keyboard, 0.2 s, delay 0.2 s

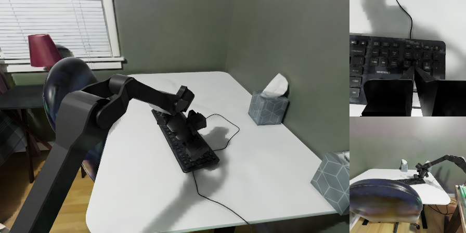R 75 461 538, 47 86 18, 39 -2 -92, 0. Camera 507, 0 52 85, 100 -1 0

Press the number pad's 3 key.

> a1 f8 s5
